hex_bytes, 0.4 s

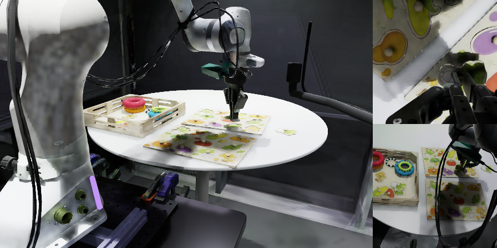R 165 317 998, 1 100 0, -33 0 94, 12. Camera 371, 0 33 94, 100 0 0

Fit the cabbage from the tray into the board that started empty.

7E97F889B7F67FB8B2FFF
